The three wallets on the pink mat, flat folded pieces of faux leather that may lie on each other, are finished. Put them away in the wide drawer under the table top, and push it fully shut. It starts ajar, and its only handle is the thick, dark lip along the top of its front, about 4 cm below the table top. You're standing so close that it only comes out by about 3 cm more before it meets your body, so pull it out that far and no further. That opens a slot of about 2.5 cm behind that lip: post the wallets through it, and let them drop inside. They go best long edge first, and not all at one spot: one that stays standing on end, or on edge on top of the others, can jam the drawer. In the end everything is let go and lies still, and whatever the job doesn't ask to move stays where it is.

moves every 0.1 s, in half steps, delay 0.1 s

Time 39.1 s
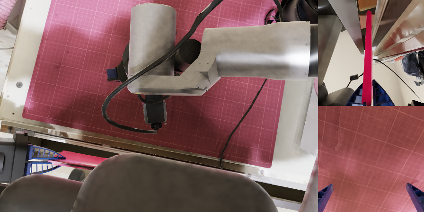C582 R496698293499600508401500486101e557602273 L450704247587548494514486598007e369608241

L466490542468510530494
L459476544475510540494
L461498527484508524494
L466528514493504506494
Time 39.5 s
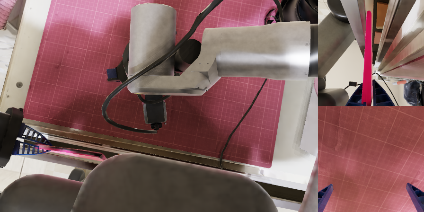C582 R496698293499600508401500486101e557602273 L442703254574563475520515597007e371602247

Re496490500 L477540504
Re496490500 L487536501
R503500503 L496518500
L500504500
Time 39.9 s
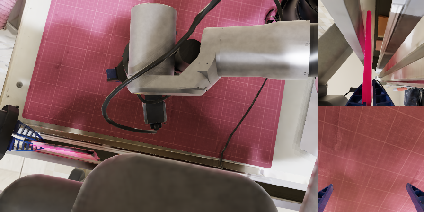C582 R496698293498600508401499486101e557601273 L438709255573563473520517596007e370608247

L502500501500500500525
L502500501500500500525
L502500501500500500518
hold
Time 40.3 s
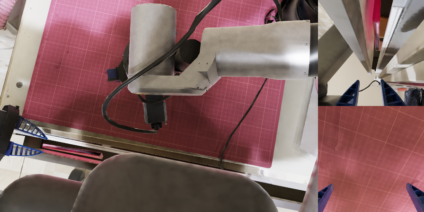C582 R496698293499600508401500486101e557601273 L438710255573563473520517596030e370608247

hold
hold
hold
hold
